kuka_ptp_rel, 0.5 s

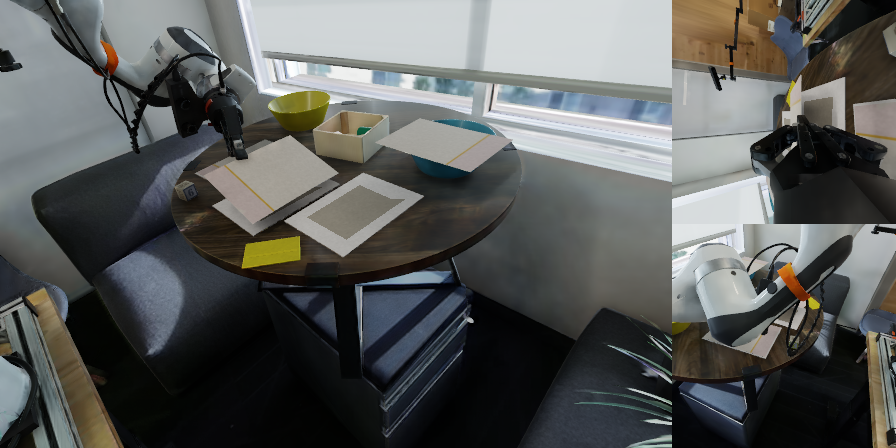R joints 33 41 -10 -88 -39 74 45, 525 36 85, -35 -87 -34, 1 36 -93, 2. Camera 232 -584 382, 51 62 -60, 71 -69 -11

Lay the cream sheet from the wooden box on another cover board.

PTP_REL {A1 0.00, A2 0.15, A3 -0.25, A4 0.32, A5 0.37, A6 -0.04, A7 -0.45}
GRIP(0.4)
